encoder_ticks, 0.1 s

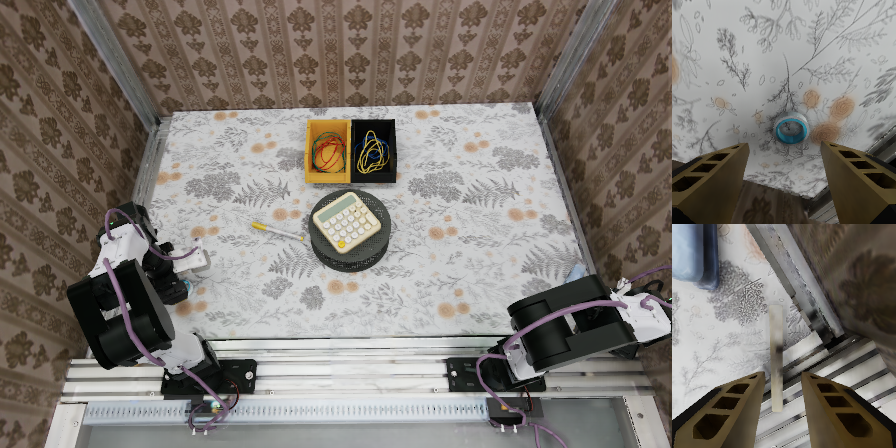R joints -74 76 39 -42 -10 -43, 74 -522 34, 18 -13 -98, -56 -83 1, 34. L joints 27 84 48 -55 3 90, 208 405 42, 3 -2 -100, -90 -44 -1, 73. Camera -160 3 952, 49 3 -87, 0 -100 -3
1201,2914,2486,1566,1932,1563,34,2351,3002,2600,1428,2080,3073,73

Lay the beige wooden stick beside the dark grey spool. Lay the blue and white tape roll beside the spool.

1209,2938,2442,1631,1938,1572,34,2346,3024,2556,1487,2082,3069,72
